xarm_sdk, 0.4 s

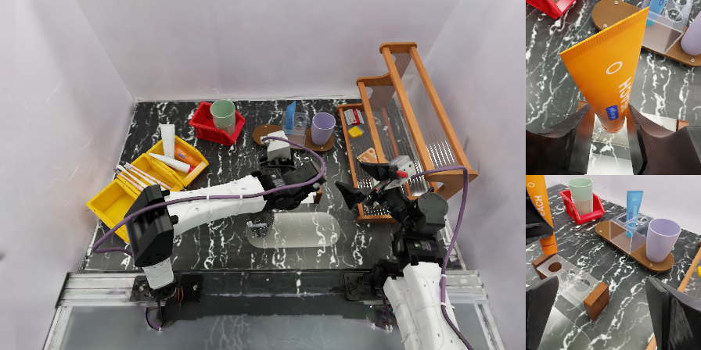R 245 -213 227, 80 60 5, 60 -80 -1, 90. L 297 -16 181, 90 14 -42, 21 -97 13, 29. Camera -123 11 849, 51 2 -86, 0 -100 -2
right.set_servo_cartesian([245.3, -213.5, 226.8, -6.3, -86.9, -136.8])
right.set_gripper_position(845)
left.set_servo_cartesian([297.4, -16.1, 180.9, 163.3, -64.3, 27.4])
left.set_gripper_position(270)

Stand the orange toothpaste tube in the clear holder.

right.set_servo_cartesian([245.3, -213.5, 226.5, -4.6, -87.0, -138.6])
right.set_gripper_position(848)
left.set_servo_cartesian([287.6, -56.0, 190.1, 171.0, -76.9, 14.6])
left.set_gripper_position(0)
